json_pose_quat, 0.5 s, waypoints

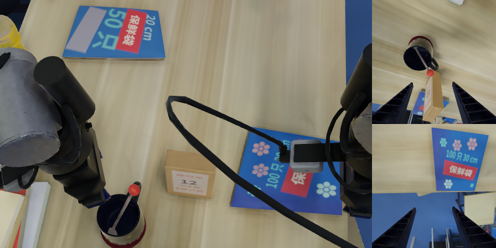R 389 -233 206, -1 0 -100, 100 0 -1, 68. L 361 164 185, 5 -10 -99, 92 40 1, 71. Camera 136 -10 884, 44 6 -90, 14 -99 0
{"right": {"position": [0.389, -0.233, 0.206], "rotation": [0.002, -0.708, -0.706, 0.003], "gripper": 0.068}, "left": {"position": [0.361, 0.164, 0.185], "rotation": [0.051, 0.546, 0.836, -0.028], "gripper": 0.071}}

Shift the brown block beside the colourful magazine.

{"right": {"rotation": [0.002, -0.709, -0.706, 0.003], "gripper": 0.069}, "left": {"position": [0.420, 0.020, 0.177], "rotation": [0.001, 0.705, 0.709, 0.000], "gripper": 0.070}}
